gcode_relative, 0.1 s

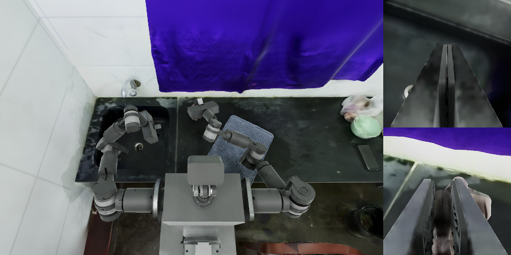R 586 14 151, 77 29 -57, 32 -95 -5, 8. L 381 241 134, 7 -23 -97, -95 -31 1, 0. Camera -122 36 1208, 46 1 -89, 0 -100 -1

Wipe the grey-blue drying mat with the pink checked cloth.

T1 G91 G1 X14.1 Y-23.8 Z-34.2 A-2.0 B1.3 C-1.2 S0.0
